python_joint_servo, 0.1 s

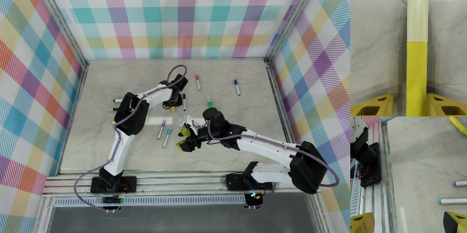R joints 49 67 36 -3 -37 1, 149 7 168, 0 89 -46, 92 -18 -35, 56. L joints -36 132 101 -42 -12 -35, 431 36 13, 35 1 -94, 2 -100 0, 26. Camera -188 32 982, 48 -1 -88, -2 -100 0
right.servo_j([0.850, 1.172, 0.626, -0.056, -0.643, 0.015])
right.gripper.move(0.056)
left.servo_j([-0.627, 2.299, 1.771, -0.741, -0.215, -0.608])
left.gripper.move(0.026)

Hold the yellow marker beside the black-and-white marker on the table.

left.servo_j([-0.622, 2.331, 1.744, -0.755, -0.201, -0.588])
left.gripper.move(0.000)
